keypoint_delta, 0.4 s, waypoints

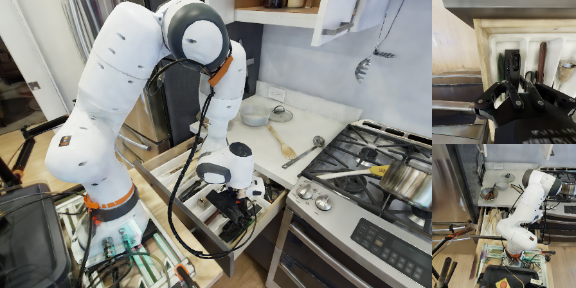R 64 723 502, 1 100 1, -69 0 73, 27. Camera 632, -1 58 81, 100 2 0

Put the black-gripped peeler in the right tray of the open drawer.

R514528500484499521521499482
